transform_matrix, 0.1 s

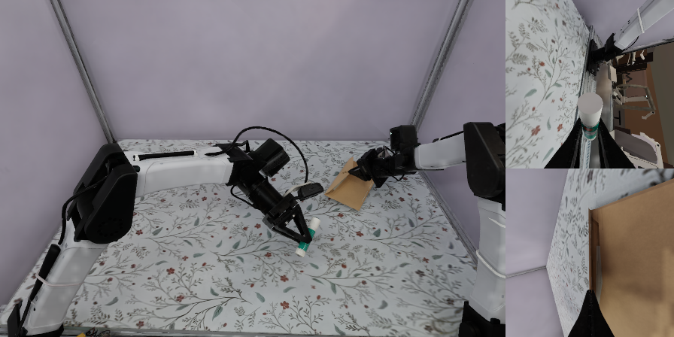R 517 -304 48, 56 53 -63, -37 -53 -77, 1. L 193 -101 143, -58 -69 -43, -50 -11 86, 18. Camera -175 -7 646, 76 2 -65, 2 -100 -2
right matrix: 0.739 -0.368 0.565 0.517 -0.666 -0.526 0.529 -0.304 0.103 -0.767 -0.634 0.048; gripper: 0.001
left matrix: 0.640 -0.502 -0.583 0.193 -0.716 -0.112 -0.690 -0.101 0.281 0.858 -0.430 0.143; gripper: 0.018

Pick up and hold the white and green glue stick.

right matrix: 0.755 -0.334 0.564 0.515 -0.645 -0.530 0.550 -0.303 0.115 -0.779 -0.616 0.047; gripper: 0.000
left matrix: 0.667 -0.433 -0.607 0.223 -0.642 0.081 -0.763 -0.117 0.379 0.898 -0.224 0.196; gripper: 0.000
